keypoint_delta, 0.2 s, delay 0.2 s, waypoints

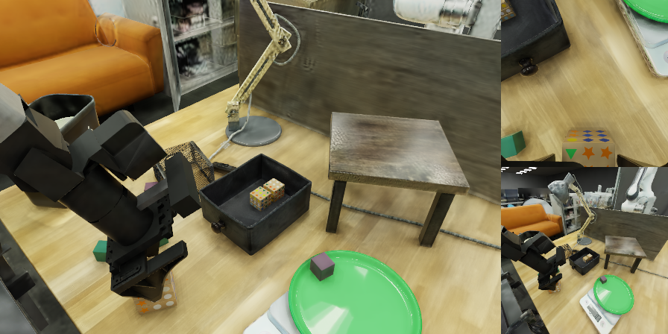R -152 419 299, 44 89 11, 28 -1 -96, 73. Camera 468, -1 60 80, 100 2 0

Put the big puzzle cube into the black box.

R502505497491503505496503496
